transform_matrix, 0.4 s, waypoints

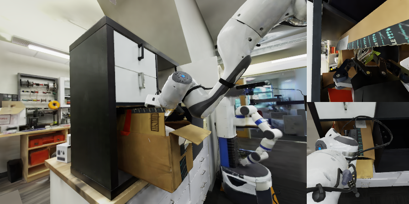R 748 0 251, 70 -38 -60, -65 2 -76, 64. Camera 367 522 356, 57 -82 6, -82 -57 -5
matrix: -0.304 -0.648 0.698 0.748 -0.923 0.021 -0.383 0.000 0.234 -0.761 -0.605 0.251; gripper: 0.064

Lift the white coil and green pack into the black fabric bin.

matrix: -0.304 -0.640 0.706 0.766 -0.920 0.005 -0.392 -0.012 0.247 -0.769 -0.590 0.232; gripper: 0.085
